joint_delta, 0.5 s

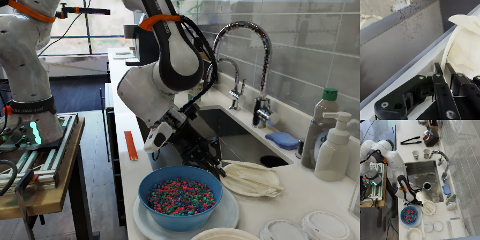R joints -10 33 -23 -124 145 154 -55, 507 -344 17, 65 -25 -72, 67 -26 69, 12. Camera 277 -892 403, 21 91 -37, 97 -22 0

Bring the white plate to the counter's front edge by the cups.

R506465492479503501487489
